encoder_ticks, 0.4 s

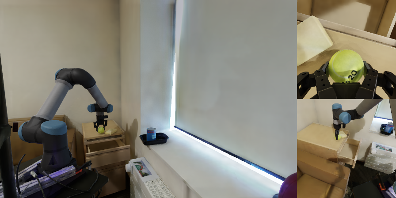R joints -167 -50 95 -135 -90 125, 603 273 28, 0 0 -100, -93 37 0, 61. Camera -458 -813 531, 88 45 -13, 46 -89 1
145,1480,3133,508,1026,3465,61

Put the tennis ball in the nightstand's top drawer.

96,1336,3230,557,1024,3461,21
